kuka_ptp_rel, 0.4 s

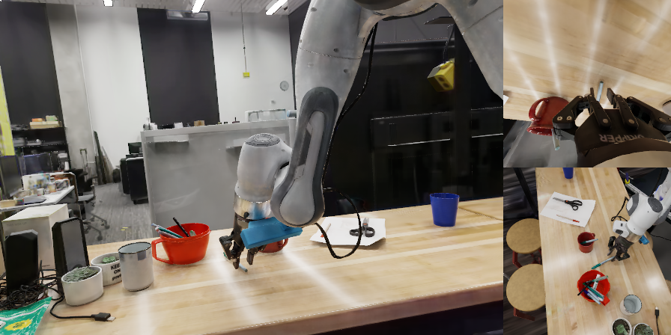R joints 28 23 -24 -134 -34 180 54, 591 74 22, 39 -9 -92, 22 98 0, 32. Camera -28 544 354, 76 -64 -12, -65 -76 -7

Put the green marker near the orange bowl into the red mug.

PTP_REL {A1 -0.06, A2 0.02, A3 0.07, A4 0.05, A5 0.07, A6 -0.03, A7 -0.07}
GRIP(32.5)
